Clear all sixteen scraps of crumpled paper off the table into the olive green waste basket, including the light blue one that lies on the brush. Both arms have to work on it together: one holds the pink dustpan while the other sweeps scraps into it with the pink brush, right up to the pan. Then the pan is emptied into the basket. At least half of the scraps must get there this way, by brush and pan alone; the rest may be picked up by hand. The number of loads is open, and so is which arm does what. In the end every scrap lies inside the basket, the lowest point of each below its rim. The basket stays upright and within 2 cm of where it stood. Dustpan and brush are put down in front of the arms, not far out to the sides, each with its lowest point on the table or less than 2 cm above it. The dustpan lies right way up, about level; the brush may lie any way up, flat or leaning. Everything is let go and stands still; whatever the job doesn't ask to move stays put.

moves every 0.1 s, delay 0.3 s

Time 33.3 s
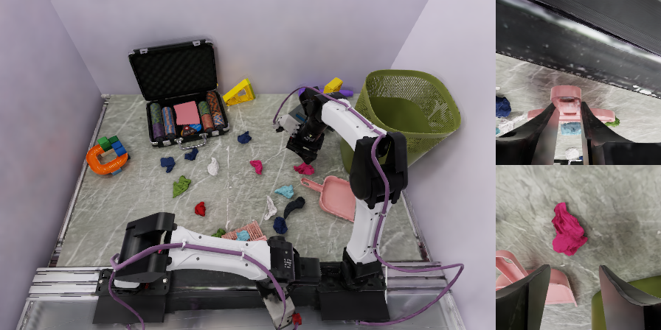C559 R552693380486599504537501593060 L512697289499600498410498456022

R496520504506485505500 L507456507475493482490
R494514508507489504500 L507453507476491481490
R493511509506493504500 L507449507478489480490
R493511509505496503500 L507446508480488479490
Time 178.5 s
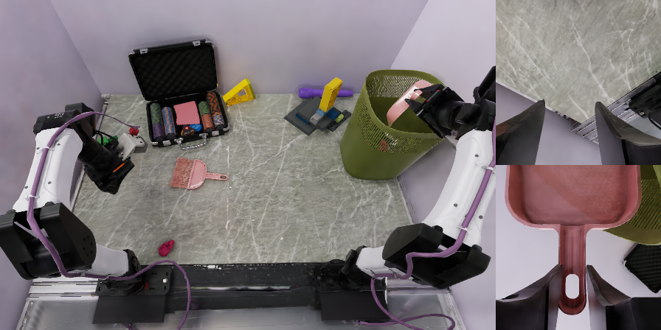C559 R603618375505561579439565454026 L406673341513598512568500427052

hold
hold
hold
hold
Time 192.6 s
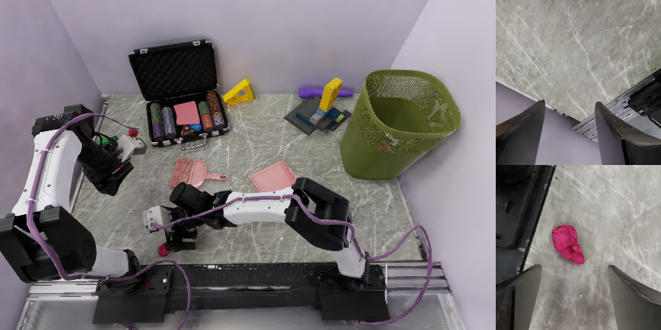C559 R446699308426562473466499594069 L406673340513599511568500427052

hold
hold
R501502501
R501502502
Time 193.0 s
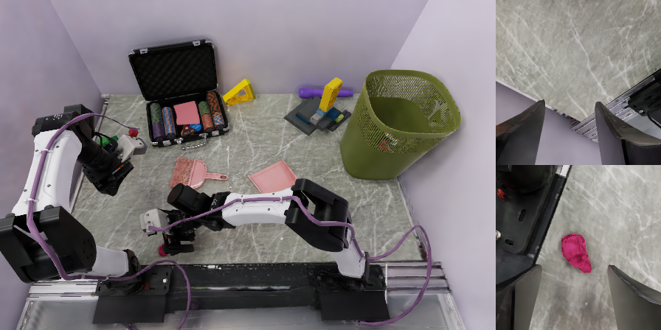C559 R445697305426560470462500592069 L406673340513599511568500427052

R501502502
R501502502
R501501501
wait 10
R496508499500494500488
R491514497500487500488
R487521495500485500491
R487523492500484500500
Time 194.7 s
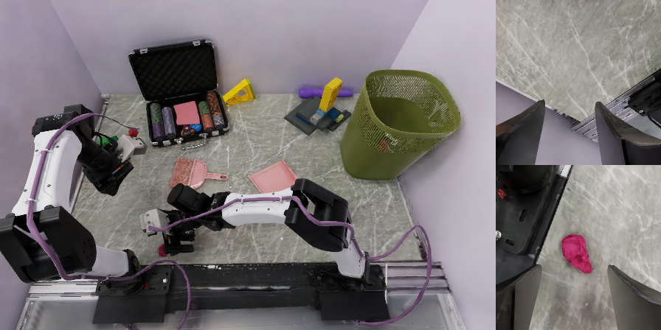C559 R445697305426560469461499592067 L406673340513599511568500427052

R491520490499488500500
R492515491499492500500
R494507494499495501500
R496500495499496501500
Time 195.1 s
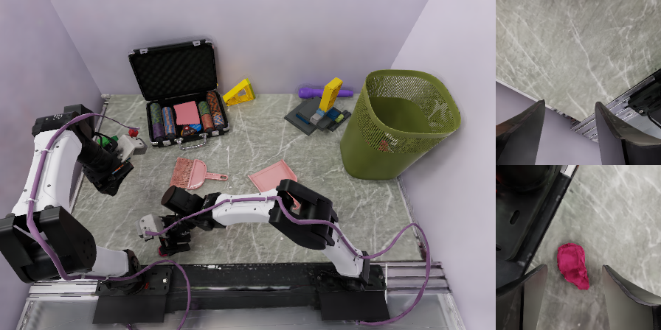C559 R441705304430561462451499587058 L406673340513599511568500427052

R496496495499496502460
R497496495499497502460
R497496495498497501460
R497496495498497501473
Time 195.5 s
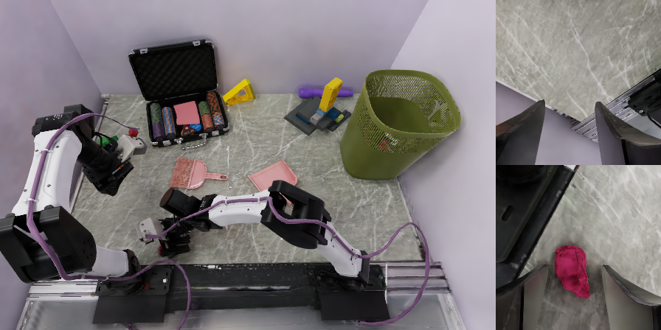C559 R440708304432562460449499586053 L406673340513599511568500427052

R497496495499497501473
R499498496499498500473
R501501497
R502502497
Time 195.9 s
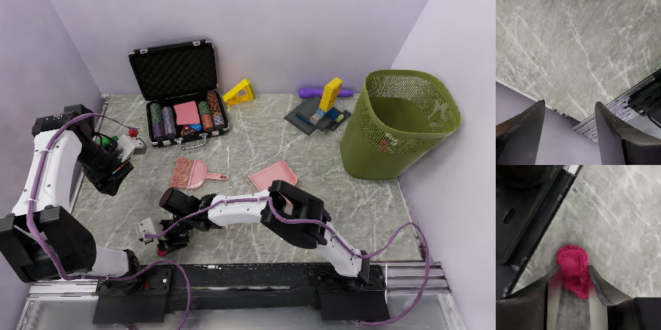C559 R439707304432561459448499585027 L406673340513599511568500427052

R501502498
R501502498
R507487503
R513473507
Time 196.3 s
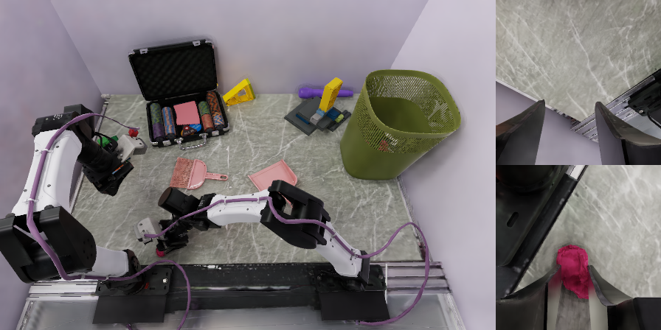C559 R439707303432560458447499585027 L406673340513599511568500427052

R518459510
R521444515
R515446514501501504490
R510459512501501504490
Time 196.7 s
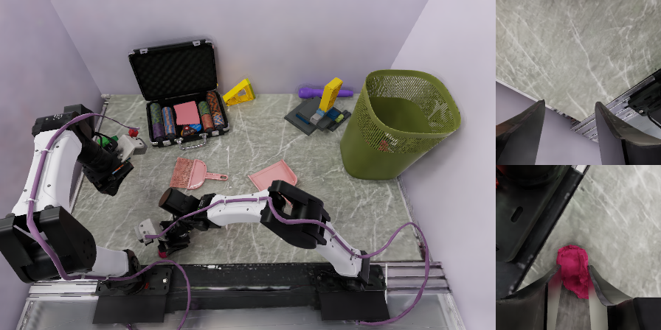C559 R441708302435562456446502584027 L406673340513599511568500427052

R506478507
R505490504
R504491504
R502490504
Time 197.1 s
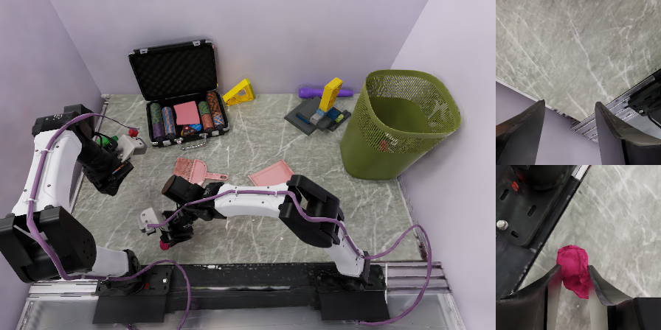C559 R444696306433561457446500584027 L406673340513599511568500427052

R501490505
R501490504
R500490503
R500492502
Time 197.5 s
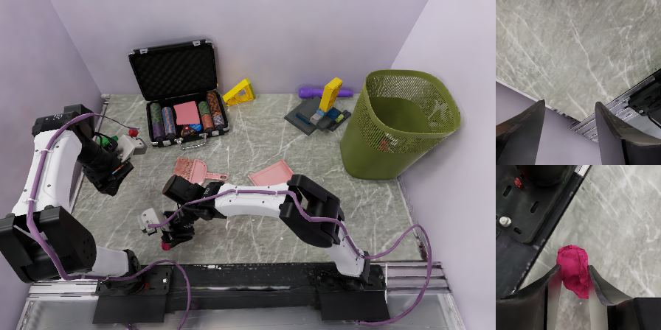C559 R445696305434561456446502584027 L406673340513599511568500427052

R501496501
hold
R501504499
R501505500
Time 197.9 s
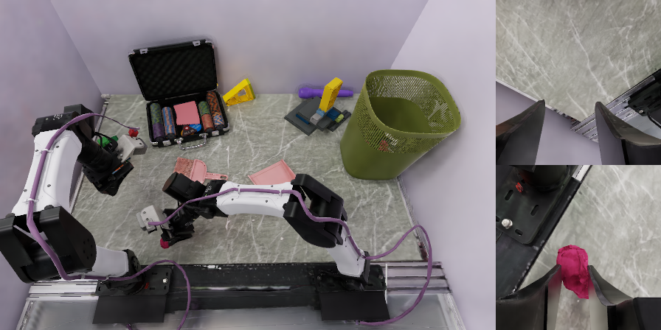C559 R445693306433560457446500584027 L406673340513599511568500427052

R501505499
R501504500
R501504500
R501504500
R501504500
R501504500
R501504499
R501504499
R501504500
R500503500
R500502500
hold
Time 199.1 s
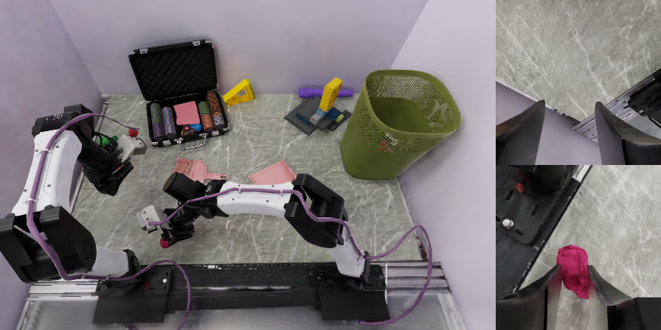C559 R445693306433560457446500584027 L406673340513599511568500427052

R514488513500506500490
R528473526499512501490
R541457537499517502490
R542437546500520506490
R540430545501521507490
R542439541499521504490
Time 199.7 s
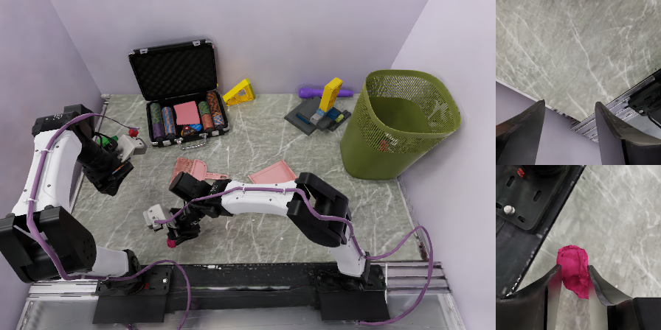C559 R451694309433562459450503586027 L406673340513599511568500427052

R546451539497521501490
R548459537496520499490
R550461537496521498490
R550458538496521499490
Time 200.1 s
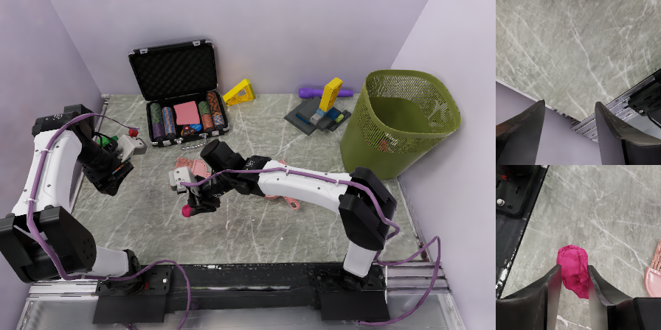C559 R465671325419554476470498595027 L406673340513599511568500427052

R550456537497521499490
R549454537497520500490
R547449537498520501490
R546444538499520502490
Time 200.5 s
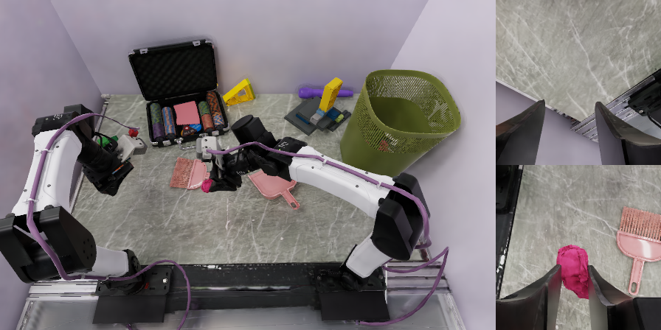C559 R480659337415553491489500599027 L406673340513599511568500427052

R545445535499519502490
R544448531499518502490
R544453528499517502490
R544457525498517502490
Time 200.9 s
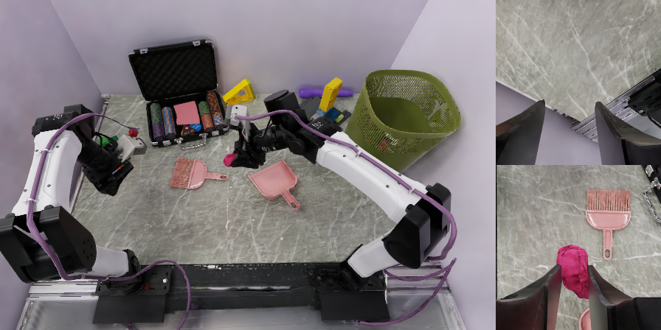C559 R494645351414551508510501600027 L406673340513599511568500427052

R546457523499517502490
R547456521499517502490
R545460517500515502490
R542464514500514502490
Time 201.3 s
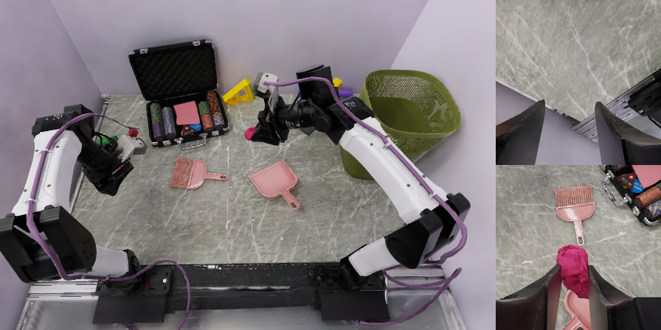C559 R506635360416550522526501597027 L406673340513599511568500427052

R535472509499512502490
R534475508499511502490
R535474508500511502490
R534474508501511502490
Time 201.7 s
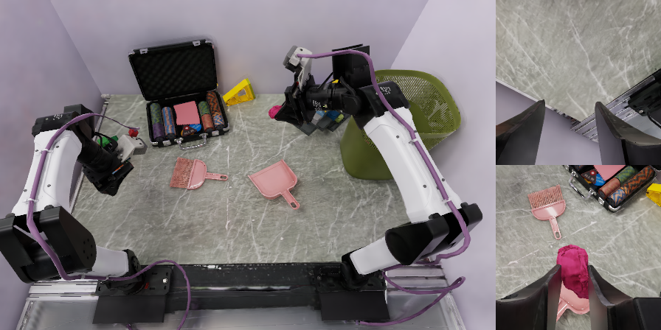C559 R521625368420548537542501591027 L406673340513599511568500427052

R536475509501512502490
R536477509501512502490
R534479508500511502490
R536479508501511502490
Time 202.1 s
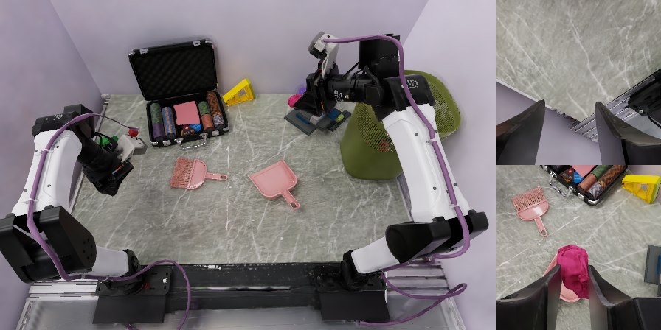C559 R532619372425546547553500585027 L406673340513599511568500427052

R538481509500512502490
R536485509500511502490
R538486509500512502490
R539487508500512501490
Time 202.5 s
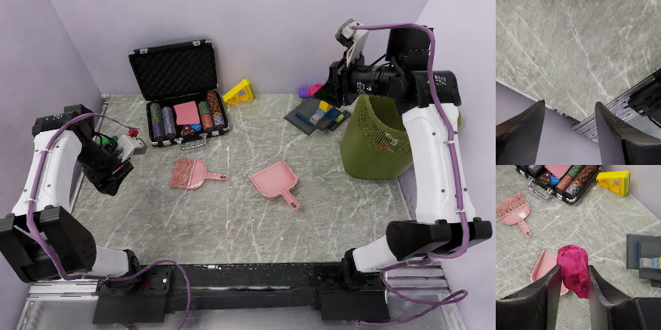C559 R545612375432544558564499576027 L406673340513599511568500427052

R537487508500511501490
R538487508500511501490
R540490508500511501490
R538492508499511501490
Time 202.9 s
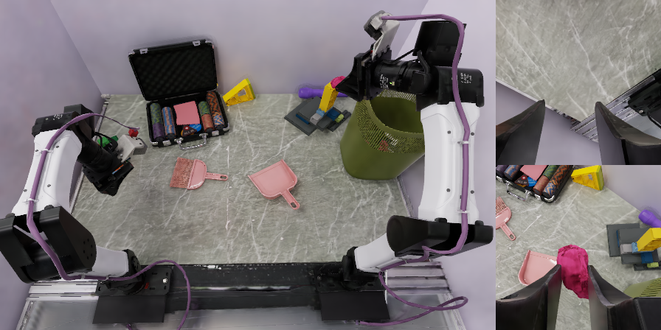C559 R558609378440543568574499567027 L406673340513599511568500427052

R540496508499511500490
R540498509499511499490
R537501509499510499490
R538506510499510498490
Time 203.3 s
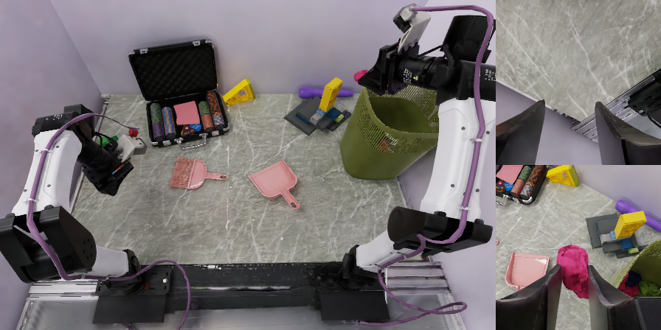C559 R572607381449543575583499556027 L406673340513599511568500427052

R540510510499510498490
R538512510499509497490
R538520513497509497490
R537528516496508496490
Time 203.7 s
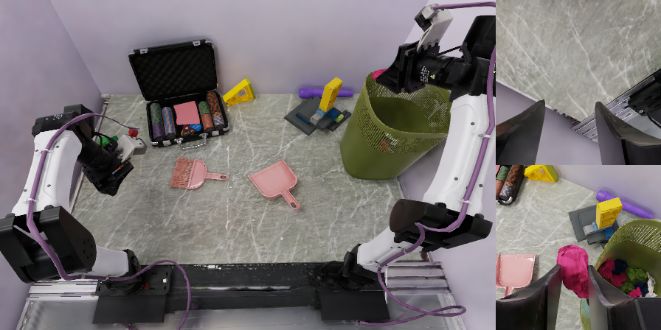C559 R581608383456544578587500549027 L406673340513599511568500427052

R535531516495507496490
R535536516495507495490
R533538515495507494490
R531537514495506494490
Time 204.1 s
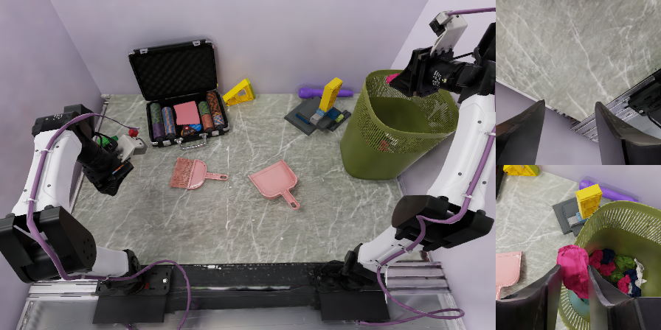C559 R591613384463547580591501541027 L406673340513599511568500427052

R528538514495505494490
R527539514495504494490
R524541513495504494490
R519529511496503495540
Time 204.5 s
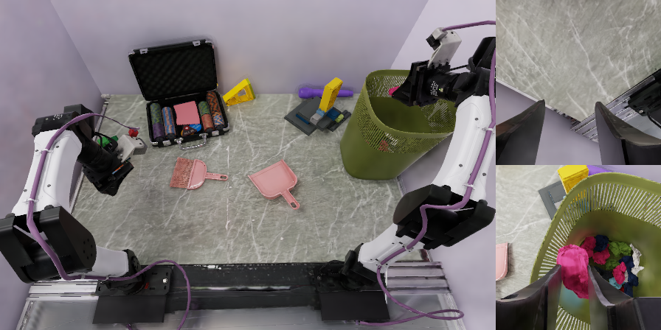C559 R599625386467553578593503537027 L406673340513599511568500427052

R515515509499503495540
R511503508501502495540
R509500506501502496517
R508501504501502496513
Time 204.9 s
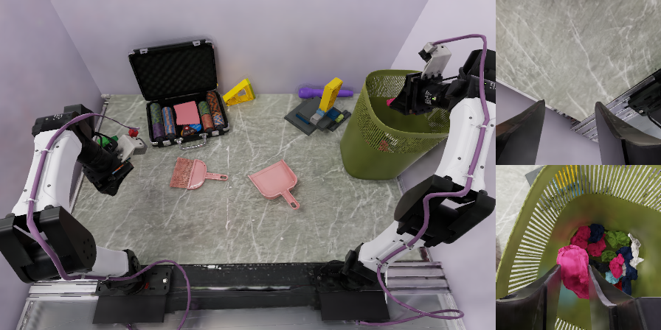C559 R603636388470559575594504535062 L406673340513599511568500427052

R507501504500502497508
R506501504500502497500
R504501503
R503501502
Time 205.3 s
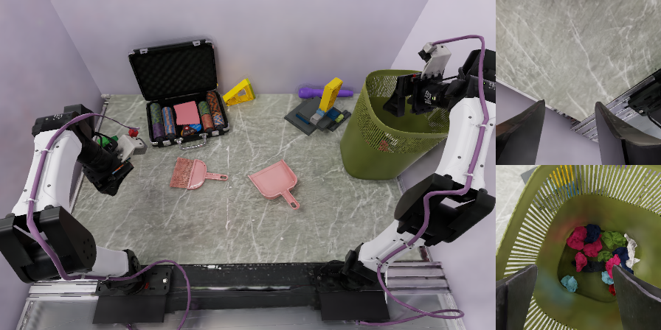C559 R604636389471558576594502535079 L406673340513599511568500427052

R502499501
R501498501
R499479495504501501500
R498461490508502502500
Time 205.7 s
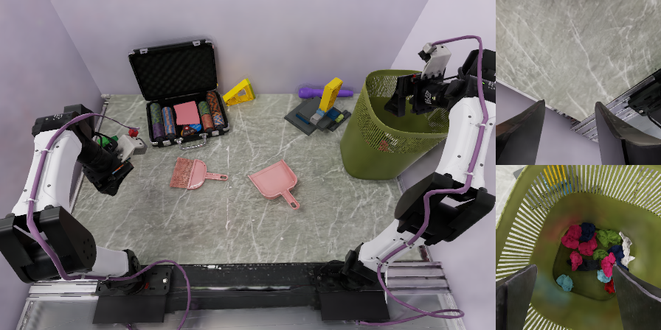C559 R605637390474560576594500533079 L406673340513599511568500427052

R497443484511504503500
R493433478512504505500
R487446479509502505500
R484463482506500505500
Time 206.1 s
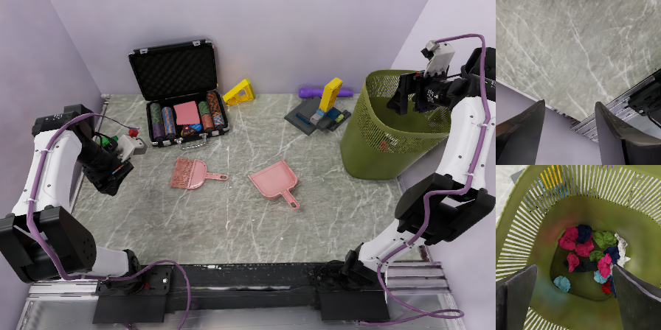C559 R608632390476557579595497531079 L406673340513599511568500427052

R484483486502498506500
R486494490499498506500
R488497492499498505500
R489496493499498505500
